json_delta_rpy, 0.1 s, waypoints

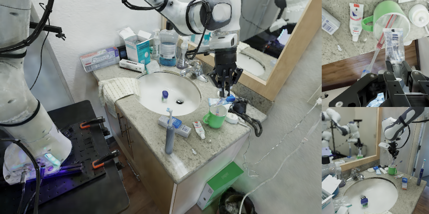R 643 -194 183, -7 -40 -91, 97 -25 3, 20. Camera 170 -516 606, 37 61 -70, 87 -50 2

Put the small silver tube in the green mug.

{"arm": {"position": {"x": -5.7, "y": -9.5, "z": 1.2}, "rotation": {"roll": -1.3, "pitch": 0.5, "yaw": -0.4}, "grip": 0.00}}
